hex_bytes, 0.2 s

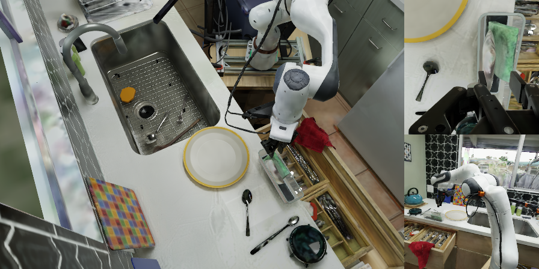R 267 974 415, 3 98 -21, 91 6 41, 35. Camera 1382, 0 89 45, 100 0 0

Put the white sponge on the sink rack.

7D480082A7B47EB80398A
